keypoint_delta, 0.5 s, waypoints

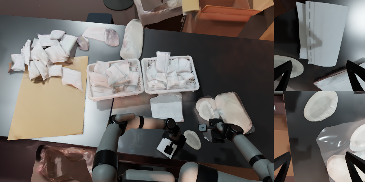R 447 1088 268, -2 100 -1, 5 1 100, 89. L 229 1192 252, 0 100 1, -87 0 49, 89. Camera 1309, 0 89 45, 100 0 0

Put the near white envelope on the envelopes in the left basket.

R500500500500500504499500495 L506508498511501505490500490
